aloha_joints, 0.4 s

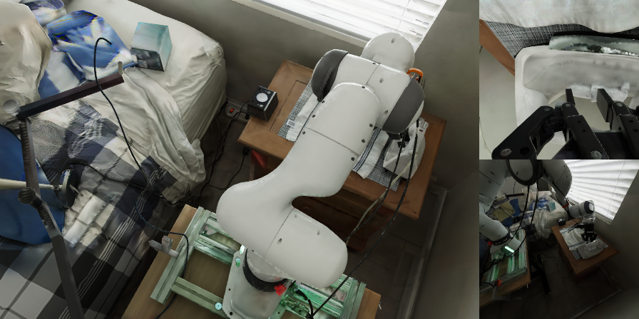R joints -9 61 -2 -81 -45 113 123, 582 -264 349, -37 -61 -70, 93 -30 -22, 33. Camera -202 -3 1433, 41 17 -89, 40 -92 1
[-0.160, 1.057, -0.028, -1.409, -0.784, 1.980, 2.146, 0.38]

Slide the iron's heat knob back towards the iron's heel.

[-0.158, 1.096, -0.039, -1.365, -0.805, 1.999, 2.142, 0.37]
